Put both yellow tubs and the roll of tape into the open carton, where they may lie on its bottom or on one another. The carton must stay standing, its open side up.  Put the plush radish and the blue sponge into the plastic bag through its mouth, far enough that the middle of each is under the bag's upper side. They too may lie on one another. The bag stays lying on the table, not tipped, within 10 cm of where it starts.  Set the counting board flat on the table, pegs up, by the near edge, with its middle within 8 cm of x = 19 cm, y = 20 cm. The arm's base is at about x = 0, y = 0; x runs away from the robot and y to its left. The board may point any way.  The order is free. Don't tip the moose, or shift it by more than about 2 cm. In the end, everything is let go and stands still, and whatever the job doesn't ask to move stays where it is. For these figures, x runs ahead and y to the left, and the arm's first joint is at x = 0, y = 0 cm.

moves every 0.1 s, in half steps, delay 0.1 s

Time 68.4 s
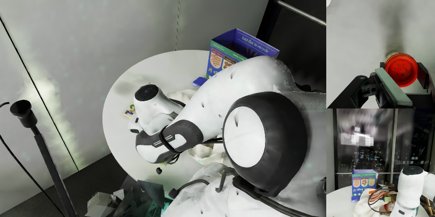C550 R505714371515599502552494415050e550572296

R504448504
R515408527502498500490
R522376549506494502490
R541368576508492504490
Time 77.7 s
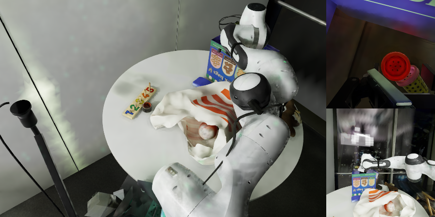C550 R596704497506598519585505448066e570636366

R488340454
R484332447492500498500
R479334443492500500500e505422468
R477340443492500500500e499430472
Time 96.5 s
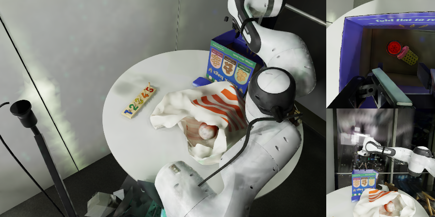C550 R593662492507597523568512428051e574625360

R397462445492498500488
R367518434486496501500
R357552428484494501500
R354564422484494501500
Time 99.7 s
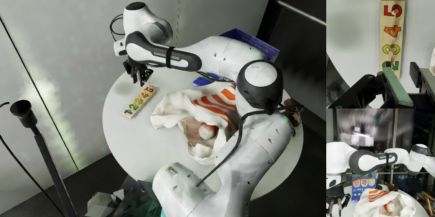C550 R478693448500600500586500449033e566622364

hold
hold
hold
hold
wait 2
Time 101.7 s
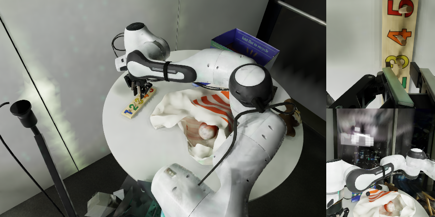C550 R477714449500600498586498449033e565630368

R494524500
R496524498
R496522496
R498518498
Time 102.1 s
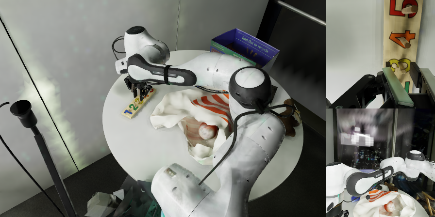C550 R477717449500600498586499449033e565633368

R498512498
R498506500
R498504500
hold
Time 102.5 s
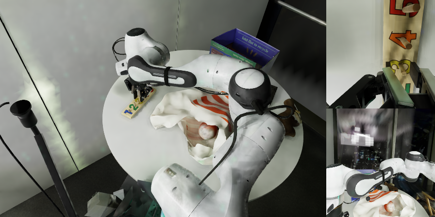C550 R477719449500600498586499449033e565634368

hold
R496502498
R496500498
hold
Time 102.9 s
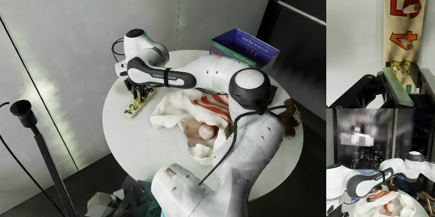C550 R477719449501600500586499450033e565635369

hold
R502496498
R504496498
R502496498
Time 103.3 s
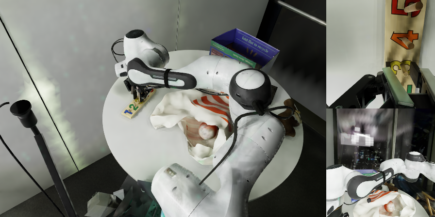C550 R476719449500600500586500450033e566635368

hold
Re500510502
Re500510502
hold
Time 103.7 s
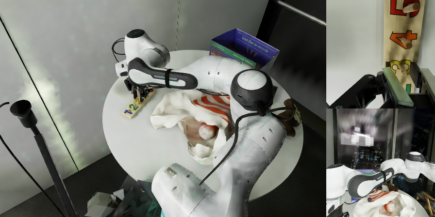C550 R477719449499600501586501450033e566635368

hold
R504502498
R504500498
R504498498
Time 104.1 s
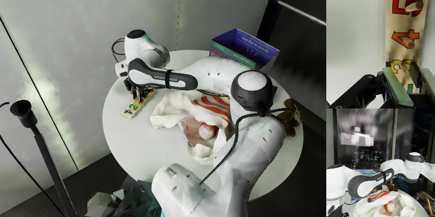C550 R476719449499600501586501450033e567636368

R504498500
hold
hold
hold
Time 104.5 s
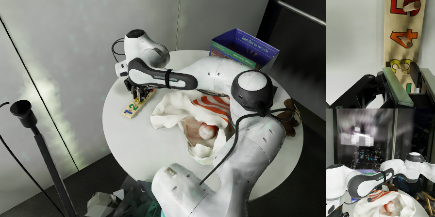C550 R476719448500600500586500450033e567636368

hold
hold
R500500502500502500466
R500500502500502500466
R500500502500502500468
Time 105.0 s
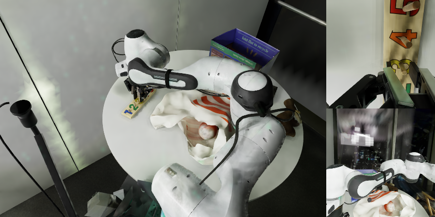C550 R477719448500600500586500449027e567636368

R500500502500500500478
R500500502500500500487
R500500502500500500492
R500500502500500500492
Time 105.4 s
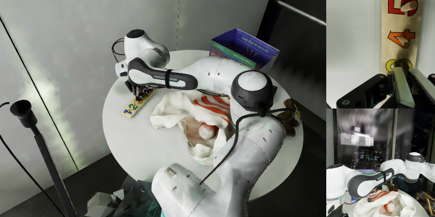C550 R477719448500600500586500449008e567636368

R500500502500500500492
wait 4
R500476498498504500492
R500450496498508500492
R503410476498522500492
R508380456498534500492
R518376419498548500492
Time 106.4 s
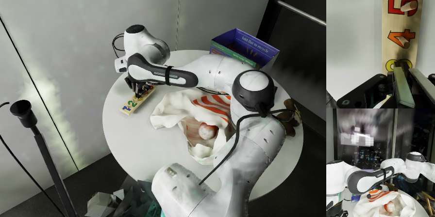C550 R476712449499600500582501443008e567635367

R531386389500556496492
R542420358500562494492
R547448340498564492492
R548478326498564492492
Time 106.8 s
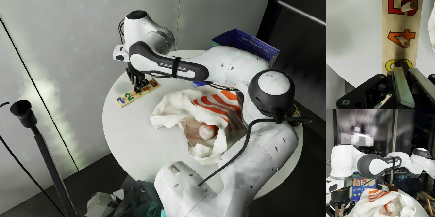C550 R478694437496600501563503422008e574627360

R548496322498564492492
R546510320498564494492
R542516320498564496492
R538520320498564498492e556446373
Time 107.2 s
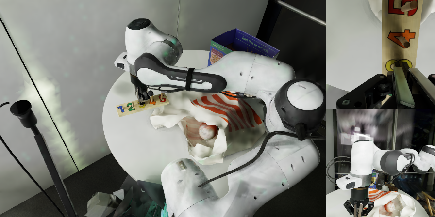C550 R484691415499600501534501406008e585622346

R536522322498566498492e550446370
R536534324498566498492
R536544324498568496492
R529574341496566498492
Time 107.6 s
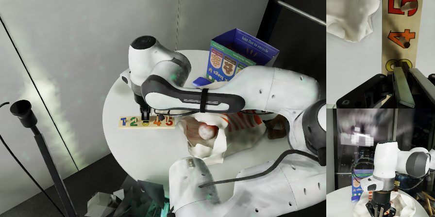C550 R490692392499600502501502400008e594619330

R524600355496564500492
R513622395496548500492
R507636432496536500492
R502624458496520500492e476460511
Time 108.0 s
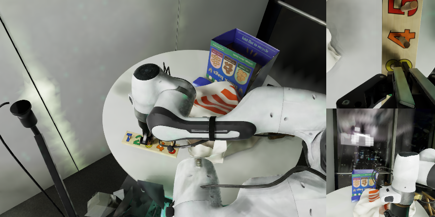C550 R493703376499600502471502404008e598618318

R501604470494512498492e473460525
R501572476496506496492
R501552478496504496492
R499536480
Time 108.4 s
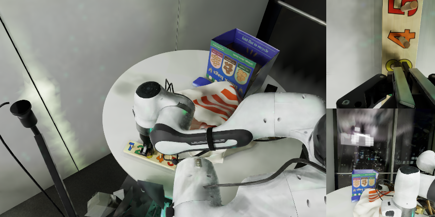C550 R494715374499600501465501406008e597616319

R501528482
R501522482
R501522482
R499520482
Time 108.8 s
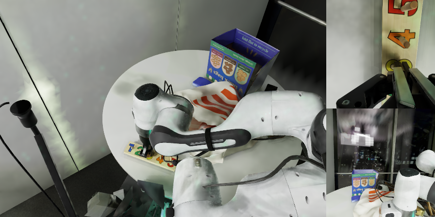C550 R494717374500600501465501406008e596614321

R499520482
R501518484
R501512486
R500508490
